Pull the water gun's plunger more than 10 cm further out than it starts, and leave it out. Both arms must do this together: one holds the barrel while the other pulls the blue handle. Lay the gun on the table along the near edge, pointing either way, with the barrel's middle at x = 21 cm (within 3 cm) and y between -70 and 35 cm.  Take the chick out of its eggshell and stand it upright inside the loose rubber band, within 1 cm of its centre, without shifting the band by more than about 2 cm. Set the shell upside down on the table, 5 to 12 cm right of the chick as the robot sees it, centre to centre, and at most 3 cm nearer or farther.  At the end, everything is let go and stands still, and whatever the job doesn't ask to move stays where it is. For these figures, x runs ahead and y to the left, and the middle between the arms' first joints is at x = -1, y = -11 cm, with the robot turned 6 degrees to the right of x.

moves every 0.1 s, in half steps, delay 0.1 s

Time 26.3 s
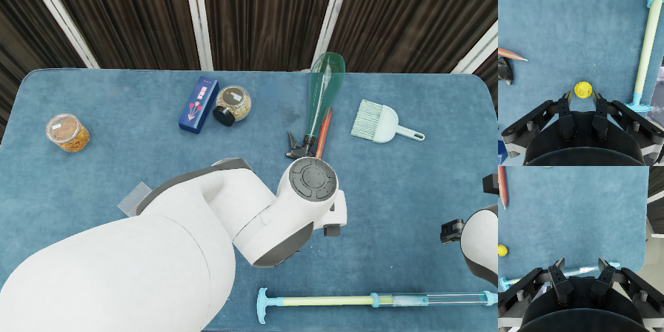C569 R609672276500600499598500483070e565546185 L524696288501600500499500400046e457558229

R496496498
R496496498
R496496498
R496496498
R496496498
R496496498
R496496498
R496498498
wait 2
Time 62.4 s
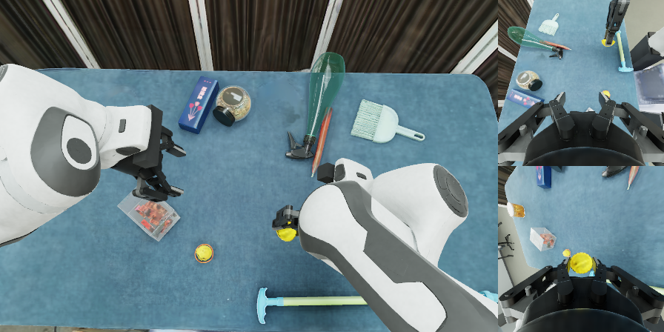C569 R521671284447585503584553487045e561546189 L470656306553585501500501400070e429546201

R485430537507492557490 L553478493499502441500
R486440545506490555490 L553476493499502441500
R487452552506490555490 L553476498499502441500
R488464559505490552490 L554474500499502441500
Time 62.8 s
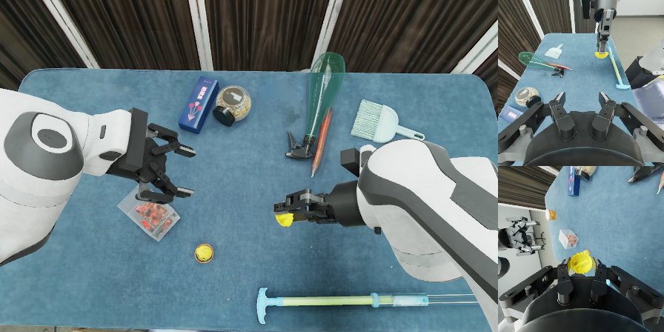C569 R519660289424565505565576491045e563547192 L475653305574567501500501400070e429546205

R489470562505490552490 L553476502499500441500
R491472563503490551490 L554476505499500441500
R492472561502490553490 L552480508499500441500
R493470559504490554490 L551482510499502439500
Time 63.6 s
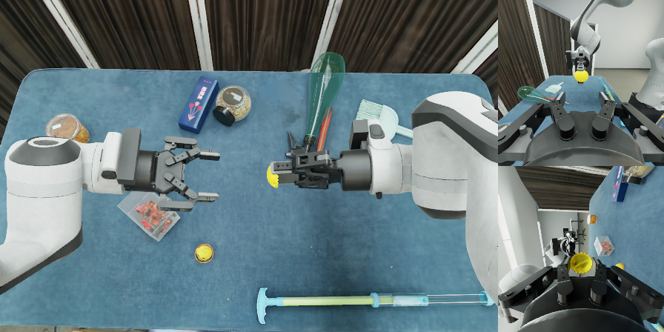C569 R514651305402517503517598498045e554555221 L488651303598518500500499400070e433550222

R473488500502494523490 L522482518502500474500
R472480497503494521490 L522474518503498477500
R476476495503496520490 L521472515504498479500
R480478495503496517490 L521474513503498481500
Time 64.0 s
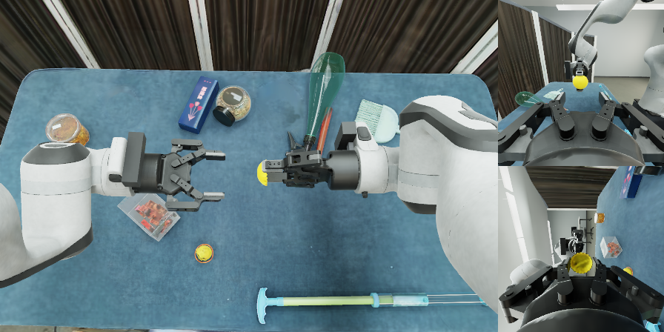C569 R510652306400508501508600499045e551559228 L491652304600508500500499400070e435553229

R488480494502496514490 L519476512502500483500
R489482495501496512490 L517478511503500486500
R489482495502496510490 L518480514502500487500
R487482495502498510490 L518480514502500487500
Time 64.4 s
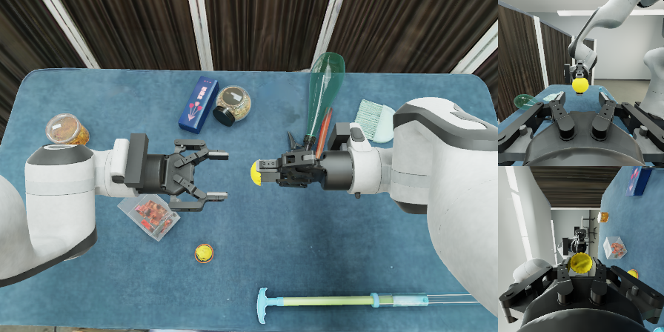C569 R507651306400504501504600499045e551560229 L492651304600505500500499400070e435554231

R489482495502498510490 L516480513501500489500
R492484494500498509490 L514480512503500490500
R497486492501496507490 L512480513503498490500
R499486493501496507490 L510480512503498490500
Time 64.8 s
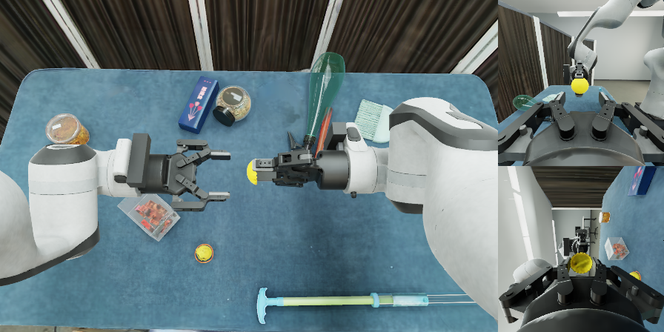C569 R505651306400503501503600500045e550560229 L493651304600504499499499400070e436554231

R501486494501498507490 L510480512503498490500
R501484494501498507490 L510480512503498490500
R501486494499498506490 L509484509502500492500
R503490495 L505490507
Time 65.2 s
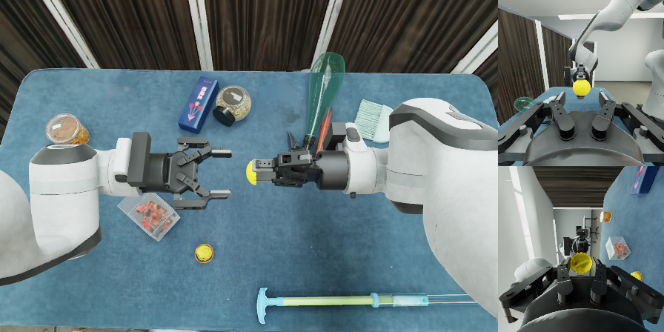C569 R505650306400501501501600500045e551560229 L494650305600501500500500400070e436554231

R502494496 L502496505
R501496498
hold
hold
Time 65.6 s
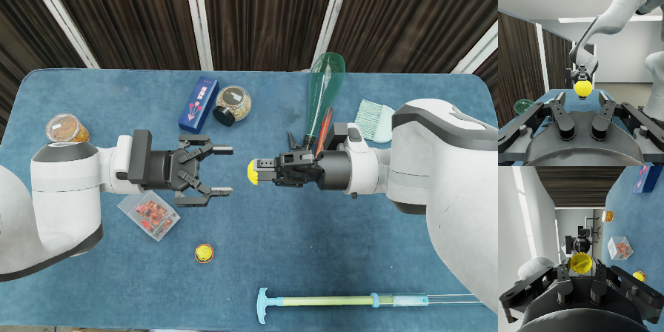C569 R505649306400500500500600500045e551560229 L494649306600500500500500400070e436555232

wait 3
L508498497
L518498496
L534498495
L543498495
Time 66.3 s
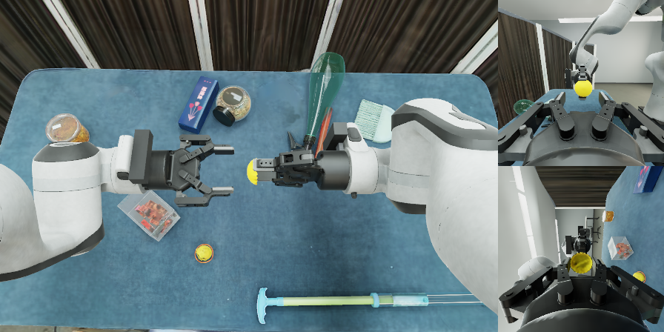C569 R505649306400499500499600500045e551560229 L495649306600499500500500400070e436555233

L546500494
L537504494
L530506495
L525506495
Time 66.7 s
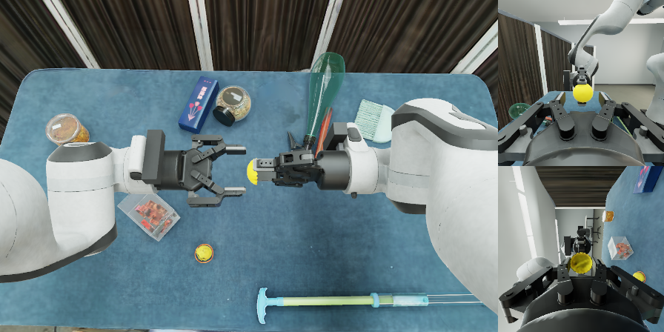C569 R505649306400499500499600500045e551560229 L501648305600497499499500400070e437555232

L524504497
L524504497
L522504496
L520504497
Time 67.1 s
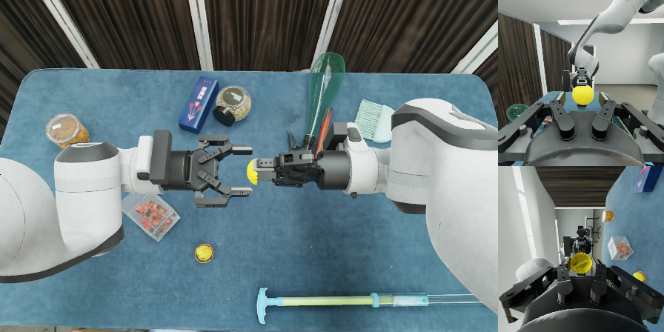C569 R505649306400499500499600500045e551560229 L504648305600497499499500400070e438555232

L520504497
L515504497
L513504497
L508504497
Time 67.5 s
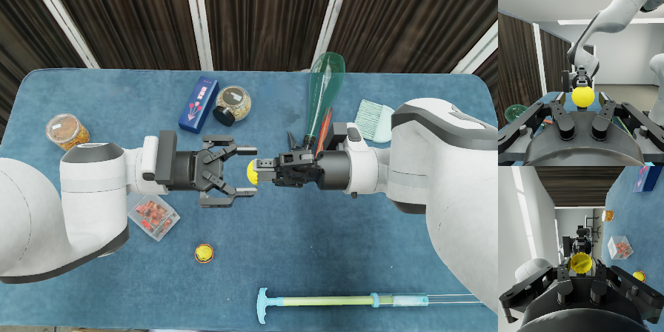C569 R505649306400500500500600499045e551560229 L506648305600497499499500400070e439555232

L505504498
L505504498
L505504498
L505502498500498504460
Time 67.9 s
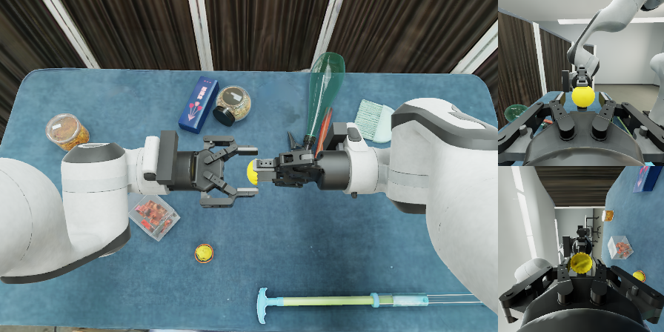C569 R505649306400500500500600499045e551560229 L506649305600498499499500400070e439555232

L502498496501498503460
L500494496499498502460
L496492496500500500460
R496500496 L494492499500500500460
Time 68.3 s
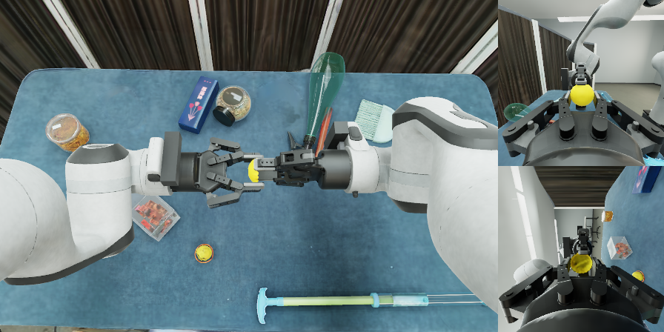C569 R506649306400500500500600500045e552560229 L507650305600500500500500400045e440555232

R496502496 L495494497500500500460
R496504496 L495496497500500500460
R498504495 L496496498
R498504495 L496496498
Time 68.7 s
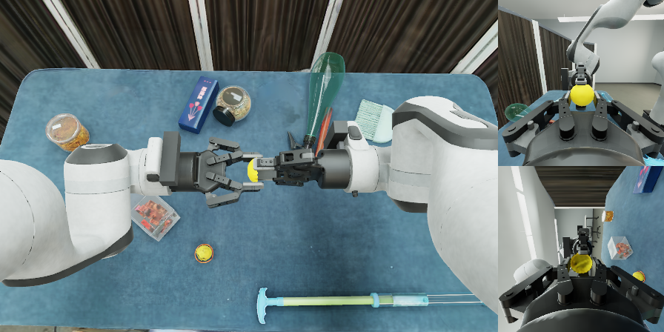C569 R505649306400500500500600500045e551560229 L507649305600500500500500400045e439555231

R500504496 L498496499
R502504496
R502504496
R502504496
R502504496
R501504498 L500496500
R501504498 L499496502
L499496502
L499494502
L499494502
R500502500502500501525 L499494502
R502502501502500501525 L501496503
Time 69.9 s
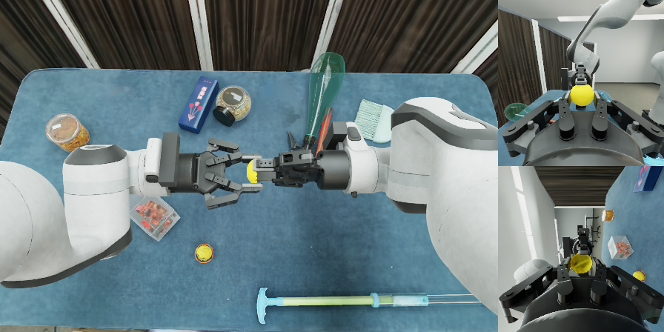C569 R505649305400500500500600499045e551560229 L507649304600500500500500400045e439554231

R502504501500500500525 L501496503
R502504501500500500520
R502500505503500499508 L500508500
R503498508 L500514500
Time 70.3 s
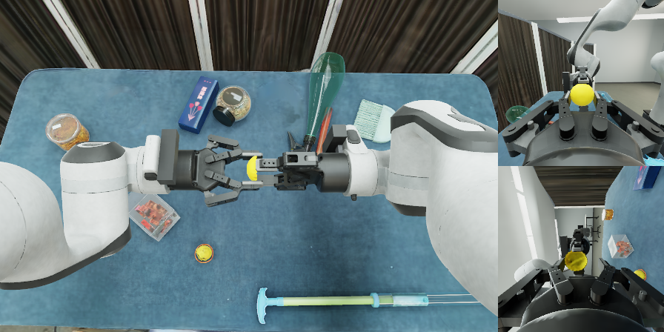C569 R505649304400500500500600498070e551560229 L507647305600500499500502400045e439554230

R503498508 L500514500
R503498508 L500514500
R503498508 L500514500
R503498508 L500514500
R501498507 L501512498
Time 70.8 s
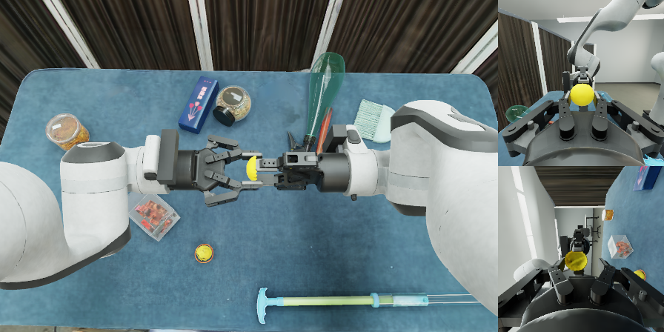C569 R505649305400500500500600499070e551560229 L507647305600500500500501400045e439554230

R502498505 L501510498
R516498504 L496506498
R530500502 L487502498
R559500499498502495500 L478506495501500507490
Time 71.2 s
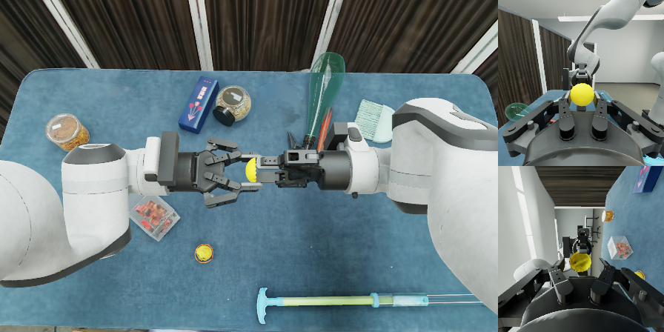C569 R505649305400500500500600500070e552560229 L506649305600500500500500400045e439554231

R582500497496504491500 L471512490501500516490
R570496495495502493500 L475512487501500516490
R565490495490506484500 L480520477502500528490
R555482492486510475500 L486526466501502538490
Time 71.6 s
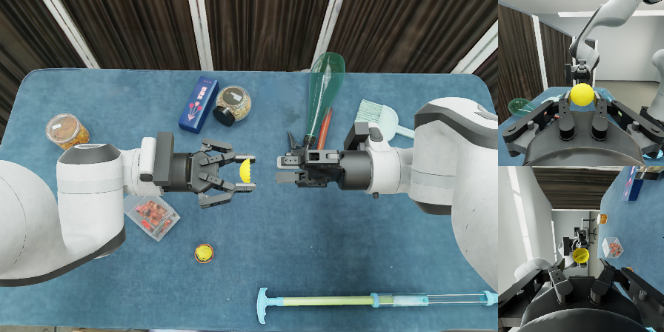C569 R516651306400505502505600500070e555559228 L503652305600504500500499400045e438554231

R550476490480514465500 L490532457502502550490
R549468487478518460500 L496530451503502555490
R547462479479520458500 L500528446503502555490
R543464473478522460500 L501528445503502555490
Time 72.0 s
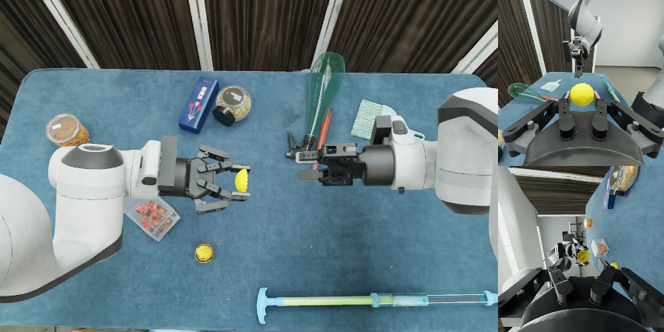C569 R527651308403524507524597492070e558555220 L501660302596527500500498400045e438552225

R541468467478522460500 L497532445503502555490
R540474466478524460500 L494534445505502556490
R540480466478524460500 L492536449505502556490
R539482468477524461500 L491536451505500556490
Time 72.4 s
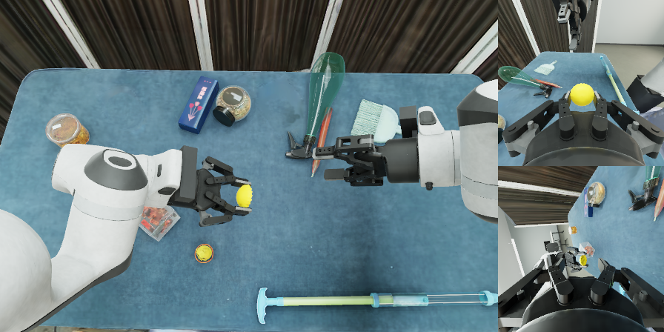C569 R536647308413548514545587480070e561549205 L501667297585552499500498400045e437549216

R536482469477522461500 L490536453505500556490
R535484471477522461500 L490536453506502555490
R534486472478522460500 L490536454506502555490
R536488473478524460500 L489536456506502555490
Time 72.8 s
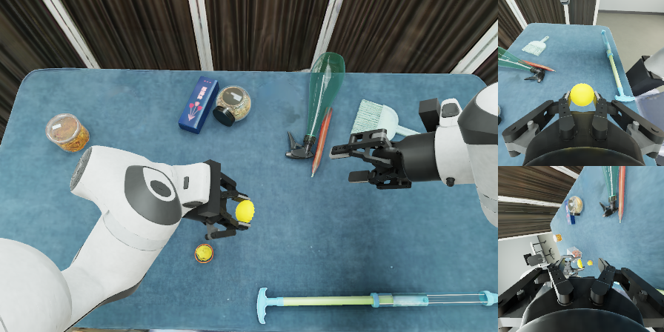C569 R545645306429568516561572467070e564547193 L500676291567574498500497400045e438548211

R540490473478524460500 L489534461506502555490
R544490471478524460500 L488534462509502554490
R548492473480524461500 L489534465509500554490
R548492475480524461500 L490538466510500552490
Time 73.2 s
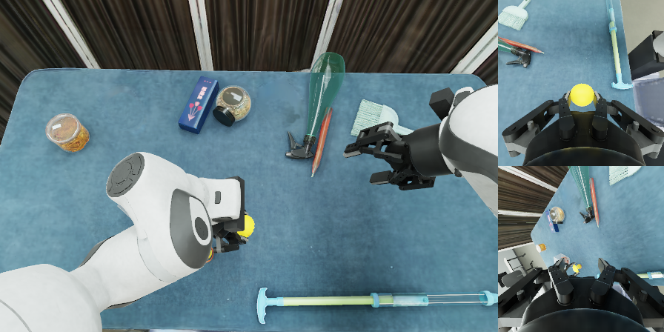C569 R552643305446583515571554455070e565546187 L499682285546589496500496400045e440547210

R548490477481524459500 L493540470508502551490
R548490480479526458500 L494544472508502551490
R549488482479526458500 L497554476508502547490
R549488482479526458500 L499564479509502540490
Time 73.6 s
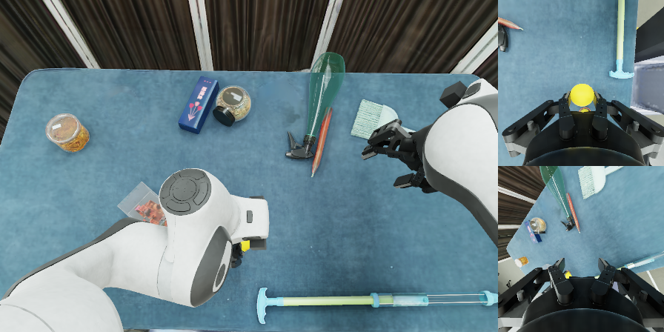C569 R562641303471595511576530443070e563546183 L497689278516599497500497400045e443548210

R548488480480524461500 L503576486507502526490
R546490481479522462500 L508584493506502514490
R536494482483518471500 L513578502504502504490
R525500486486516479500 L514570507
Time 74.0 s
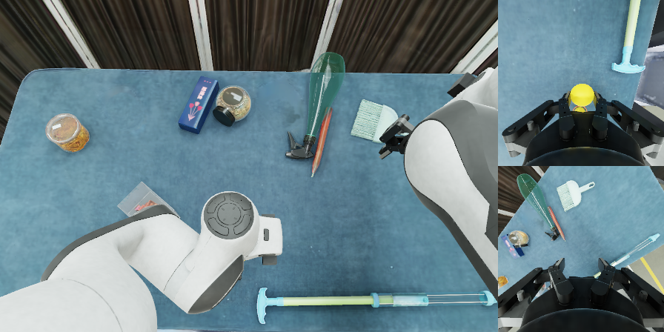C569 R569639302493600505574509434070e562546183 L495700274500600498501498400045e448550217

R512506490488512489500 L516548513505504498490
R505510491489508495500 L518528518506504496490
R502512492492506498500 L519510521506504496490
R501512494492506498500 L519498521506502496490
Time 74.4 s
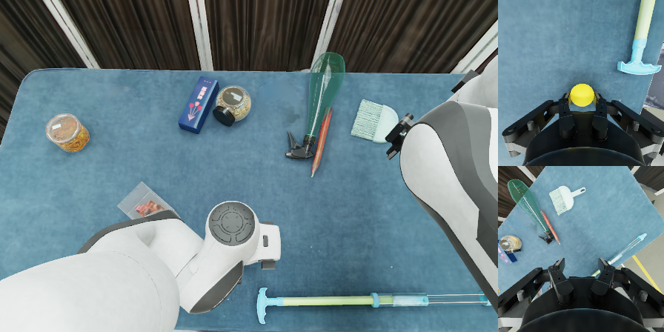C569 R572638301499600503573503431070e561546183 L494708273499600497501497400045e452554224

R501512494492506498500 L517494520508504497490
R500510496495506497500 L515492519508504497490
R498506499 L516494517506502496519
L516494517506502496519
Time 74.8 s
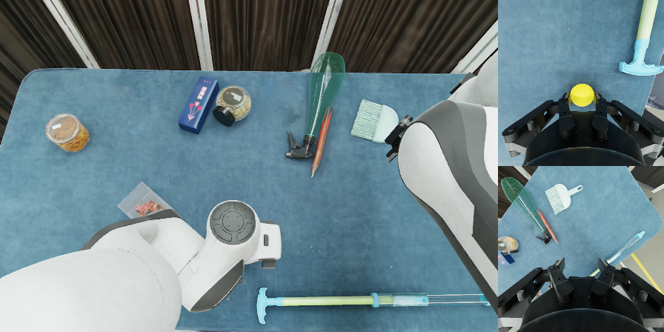C569 R572639300500600500571501430070e561546184 L495709274499600497501497400045e453554225

L513494513505502498519
L510496507504502500515
L505500503
hold
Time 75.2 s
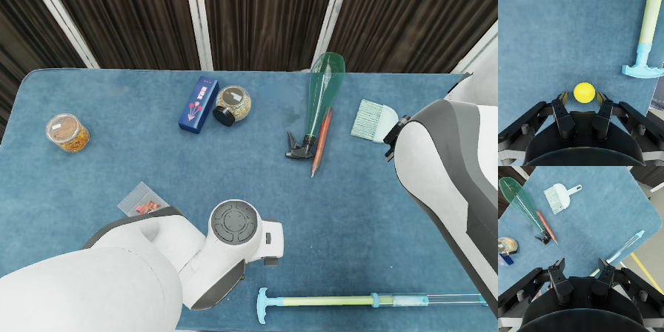C569 R572639301500600500571500429070e561546185 L496708275500600500500500400064e453554225

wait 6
L500488500
L500476500
L500446500
L501424498
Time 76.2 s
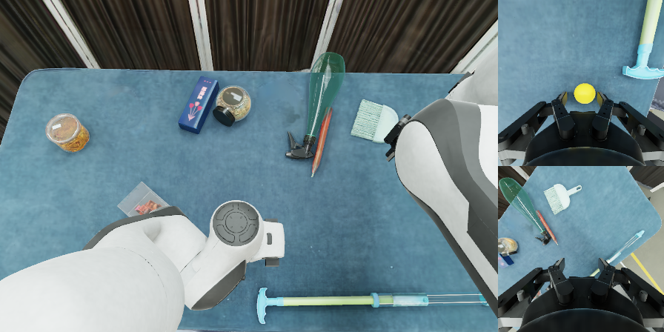C569 R572639301500600500570500429070e561546185 L497708276500600500500500400064e453554225

L498418495
L496412491
L496418487
L493430483
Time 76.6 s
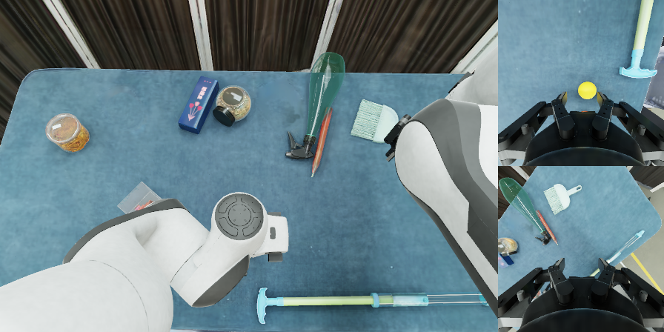C569 R572639301500600500570500429070e561546185 L497700278499600501500501400064e450551219

L492440480
L492450480
L490458479
L491462478495502497500
